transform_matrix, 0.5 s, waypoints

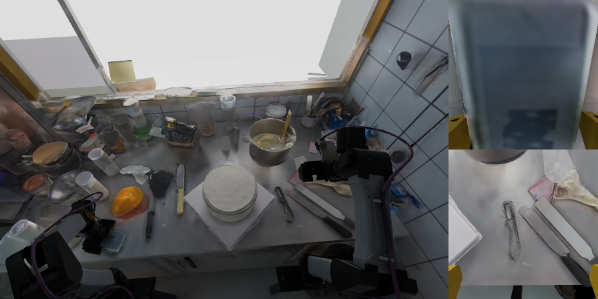R 267 -386 314, 47 1 -88, -1 -100 -1, 93. L 194 473 25, 2 14 -99, 98 -20 0, 76. Camera -75 -54 880, 65 -2 -76, -7 -100 -3
right matrix: 0.884 -0.012 0.468 0.267 -0.016 -1.000 0.005 -0.386 0.468 -0.012 -0.884 0.314; gripper: 0.093
left matrix: 0.194 0.981 0.024 0.194 0.971 -0.195 0.140 0.473 0.142 -0.003 -0.990 0.025; gripper: 0.076

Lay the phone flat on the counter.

left matrix: 0.177 0.984 0.020 0.188 0.971 -0.178 0.157 0.475 0.159 -0.008 -0.987 0.014; gripper: 0.036
